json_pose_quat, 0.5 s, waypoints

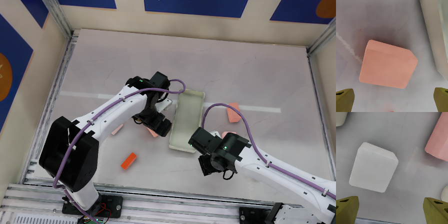R 169 -113 68, 8 -14 -99, 37 -92 16, 64. L 287 124 66, -7 -10 -99, -49 -86 13, 83. Camera 40 59 802, 38 2 -92, 8 -100 1
{"right": {"position": [0.169, -0.113, 0.068], "rotation": [0.074, 0.979, 0.189, 0.026], "gripper": 0.064}, "left": {"position": [0.287, 0.124, 0.066], "rotation": [0.059, 0.964, -0.257, -0.022], "gripper": 0.083}}

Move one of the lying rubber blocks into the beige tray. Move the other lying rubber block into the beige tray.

{"right": {"position": [0.172, -0.108, 0.066], "rotation": [-0.001, 0.994, -0.007, 0.107]}, "left": {"position": [0.295, 0.119, 0.067], "rotation": [0.047, 0.895, -0.432, 0.101], "gripper": 0.084}}
